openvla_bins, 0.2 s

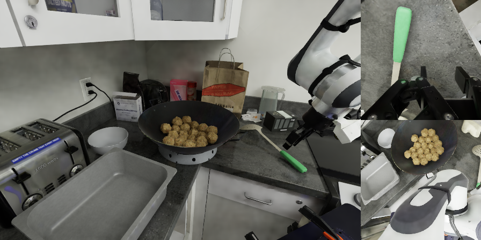R 406 90 645, -20 71 68, -86 21 -47, 46. Camera 492, 1 -89 -46

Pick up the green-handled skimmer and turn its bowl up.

140 135 131 125 137 132 134
